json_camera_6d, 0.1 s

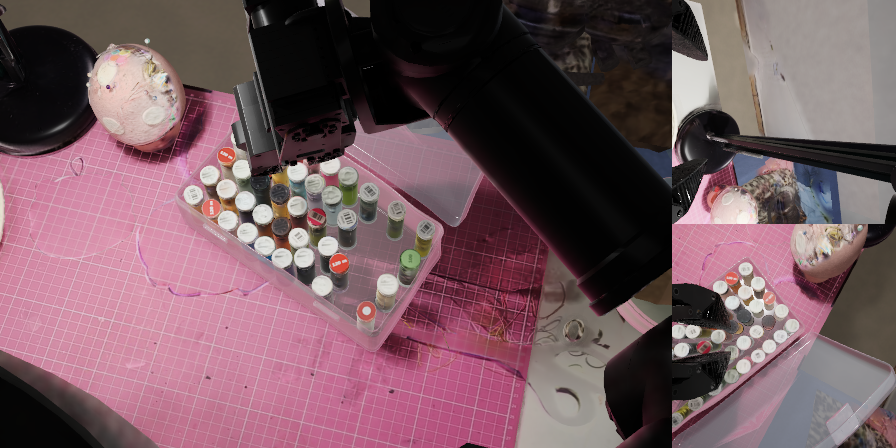R -37 -56 838, -4 17 99, 97 -24 8, 23. L -440 -163 759, 39 -43 81, 88 43 -19, 92. Camera 865, -1 -39 -92
{"right": {"position": [-0.037, -0.056, 0.838], "rotation": [-0.248, -0.957, 0.150, 0.968, -0.238, 0.084], "gripper": 0.023}, "left": {"position": [-0.440, -0.163, 0.759], "rotation": [0.264, -0.795, -0.547, 0.883, 0.427, -0.194], "gripper": 0.092}}

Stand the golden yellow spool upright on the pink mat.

{"right": {"position": [-0.038, -0.054, 0.842], "rotation": [-0.260, -0.948, 0.185, 0.965, -0.249, 0.080], "gripper": 0.024}, "left": {"position": [-0.440, -0.163, 0.759], "rotation": [0.264, -0.795, -0.547, 0.883, 0.427, -0.194], "gripper": 0.092}}
